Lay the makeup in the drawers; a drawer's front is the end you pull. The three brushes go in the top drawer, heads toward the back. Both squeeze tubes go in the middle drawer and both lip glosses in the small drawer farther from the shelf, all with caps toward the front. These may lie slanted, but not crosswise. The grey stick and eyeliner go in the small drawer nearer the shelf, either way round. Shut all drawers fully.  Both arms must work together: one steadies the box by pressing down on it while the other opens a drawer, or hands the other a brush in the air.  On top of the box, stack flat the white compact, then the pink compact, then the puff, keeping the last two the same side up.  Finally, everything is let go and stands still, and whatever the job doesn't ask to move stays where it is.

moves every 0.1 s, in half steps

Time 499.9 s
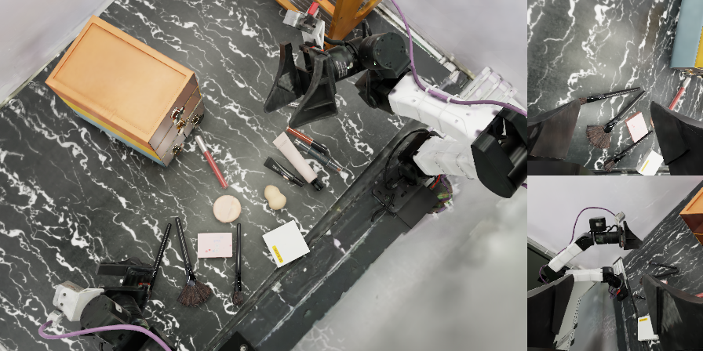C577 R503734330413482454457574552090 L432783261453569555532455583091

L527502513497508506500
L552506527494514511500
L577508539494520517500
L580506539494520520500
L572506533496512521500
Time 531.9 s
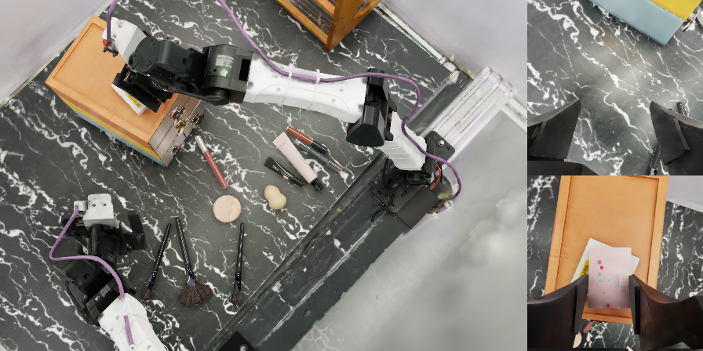C577 R441754351427560533541499591051 L423796294494554584600500507089

R489490494503496511490
R492482494504496513490
R496488493503498511490
R496492493503498509490
R497490494503498509490
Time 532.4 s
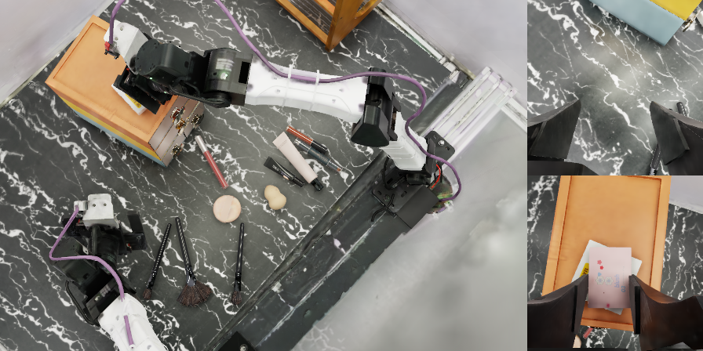C577 R440755352425557533540500591051 L423796294494554584600500507089

R496490493503498506490
R499490493503498506490
R500488492
R500490492
R501490493
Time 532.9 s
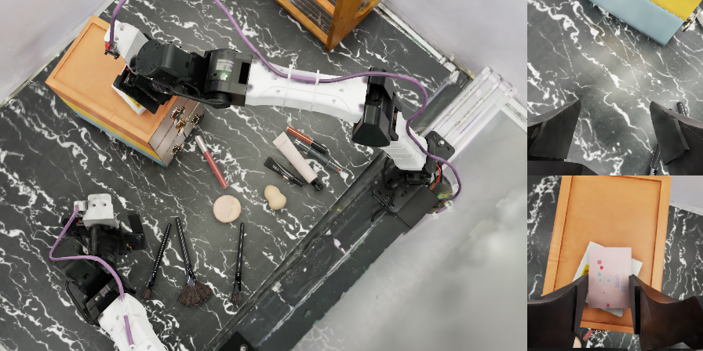C577 R440755352424556533540500591051 L423796294494554584600500507089

R501490493
R501490493
R500490494
R499490496
R497490500
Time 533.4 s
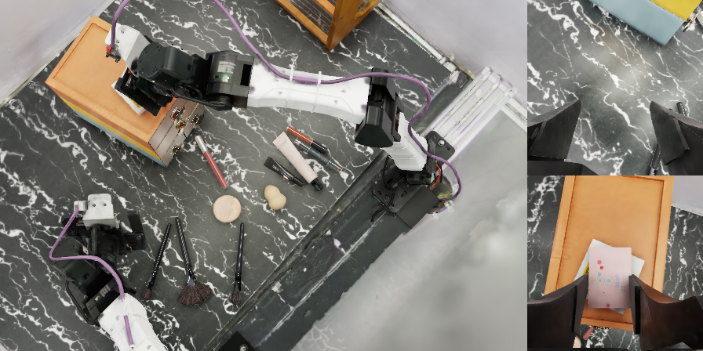C577 R440755350424556533539500592051 L423796294494554584600500507089

R499492501
R497494503
R499494501
R500496503
R500496503
R500496503
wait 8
R500498500500500500518 L528498503
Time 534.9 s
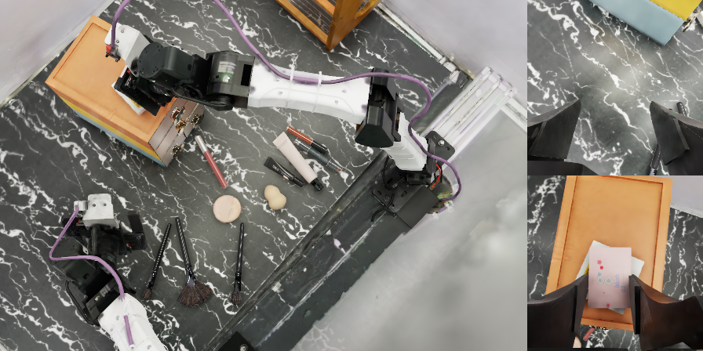C577 R440754351424555533539499592052 L423796294494554584600500507089

R499496501500500500518 L555496508
R500498500500500500516 L580494511
L599496512
L595500508497494497500
R507492496 L589506505497490497500
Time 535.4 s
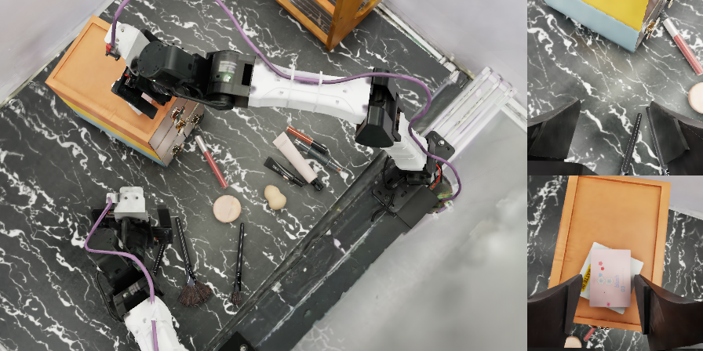C577 R440753351423554533540500592068 L439793298497553585600501503089

R514476495 L586510502494488497500
R521464490 L585510501496488499500
R527460488 L583510502496488499500
R533464485499500493500 L581510500497486497500
R536466482497498491500 L579512501497486497500
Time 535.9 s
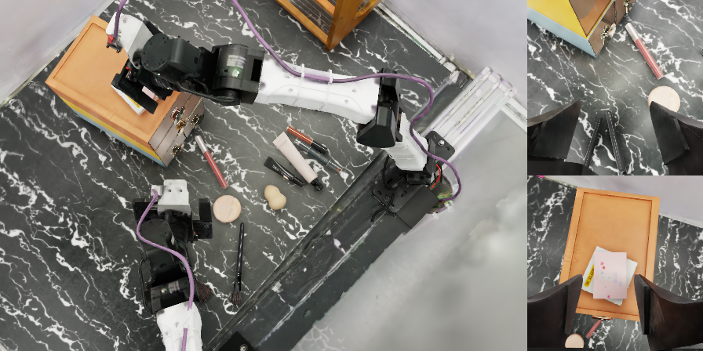C577 R441743350421551534540500592068 L458792300499554584600501501089

R550484482497500491500 L578514499499484499500
R564502488499502490500 L576516501500484500500
R575516491499502490500 L575518499500484500500
R576540501499504493500 L557530498500484500500
R569560511499506496500 L541542499501482501500
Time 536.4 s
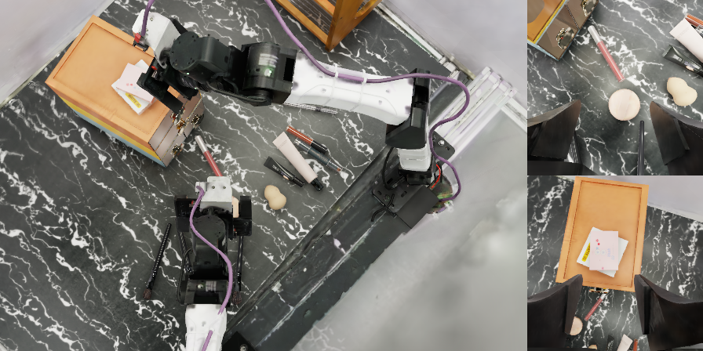C577 R454739349422552535540499591068 L476793302500554584600500500089

R563578519499508499500 L527558499500482500500
R555582527500510500500 L513562496499484501500
R551578535500510503500 L500552497501486501500
R549576536500510506500 L490540498504488501500
R534560529500508506500 L490528498504490501500
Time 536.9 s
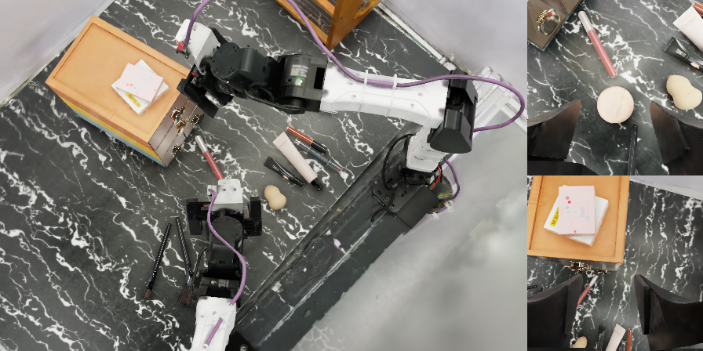C577 R468752352424553539545499589068 L479802302496555584600501505089

R532564530500506506500 L493522496503494500500
R528564529501506504500 L493514496501494501500
R534578529501506501500 L494514494
R532574524 L494516491499494501500
R518554519 L493518490497494500500
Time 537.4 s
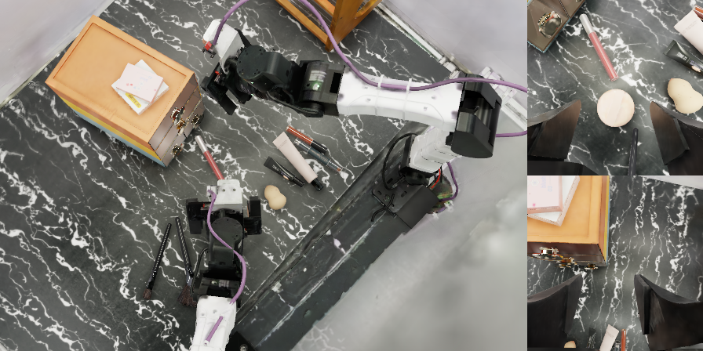C577 R476761357425550543549499587068 L479802303495553585600501506089

R513546516500500500500 L496518490496496501500
R510546510499500501500 L497512491
R513554507 L500504497
R514554509 L501502499
R510548507
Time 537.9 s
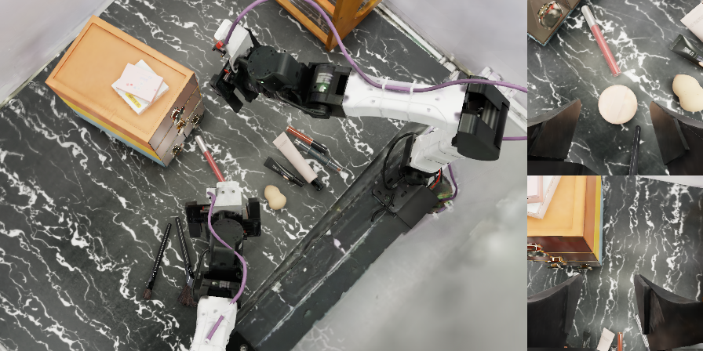C577 R479764359424547545551500586068 L478804301493554584600501507089

R510546507497498494500
R511548503497498494500
R513550502497498494500
R511550500497498494500
R508544500496496493500
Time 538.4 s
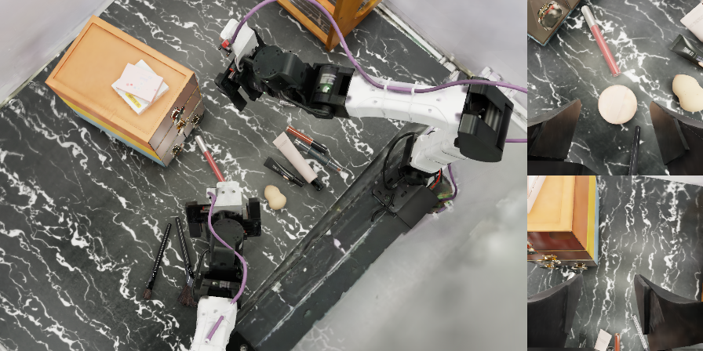C577 R480766361424546547552500585068 L478804301493554584600501507089

R504538499496496493500
R503536500496496493500
R503536497496496493500
R501536496496496493500
R501536496496496493500
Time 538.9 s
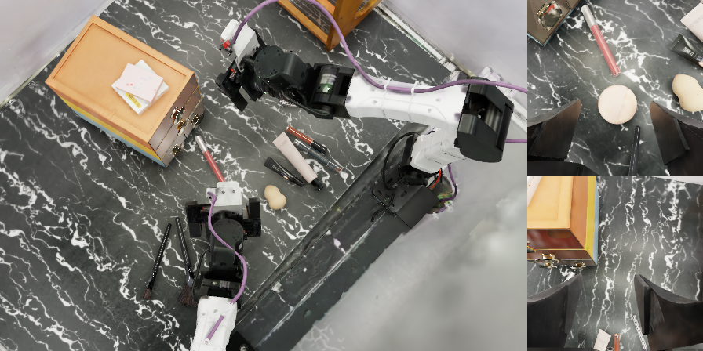C577 R481767361424546546552500586068 L478804301493554584600501507089

R501530496497496494500
R499522499
R497516500
R497510500
R499506501
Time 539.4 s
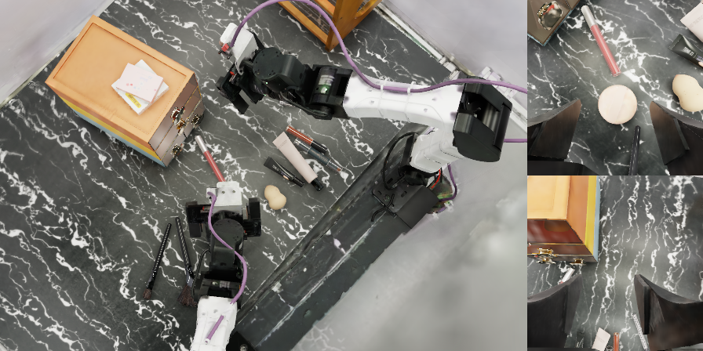C577 R481770360424548544550500586068 L478804301493554584600501507089

hold
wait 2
L500506500500500500491
L500512500500500500491
L500514500500500500493
L501512501
